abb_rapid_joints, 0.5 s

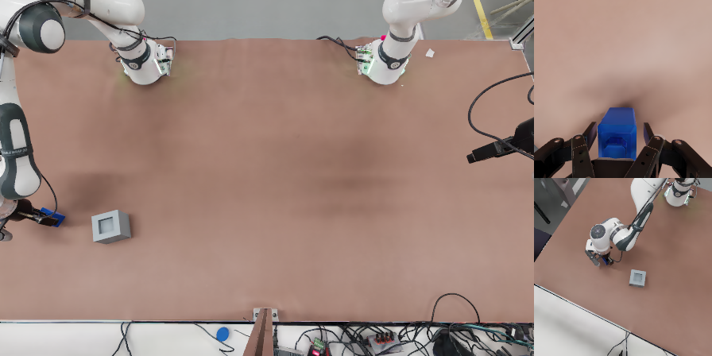R joints -16 43 -7 -89 9 132 0, 657 -256 45, 0 0 -100, -44 -90 0, 69. Camera 873 536 1046, -33 0 -94, 1 100 -1
MoveAbsJ [-15.7,43.3,-7.4,-88.6,8.9,132.4,0.0], vmax, fine, tool0;
g_MoveTo 69.1;

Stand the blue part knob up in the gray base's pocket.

MoveAbsJ [-15.7,43.4,-7.4,-88.8,9.1,132.6,0.0], vmax, fine, tool0;
g_MoveTo 6.7;
